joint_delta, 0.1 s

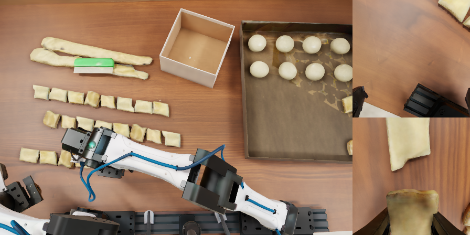R joints 70 137 120 -69 1 -11, 170 199 58, 2 4 -100, 99 -17 1, 37. L joints 77 66 49 -66 8 46, 67 433 128, 17 8 -98, 50 -87 1, 94. Camera 38 27 919, 29 0 -96, -2 -100 -1

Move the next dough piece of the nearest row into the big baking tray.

R497491482509499497499
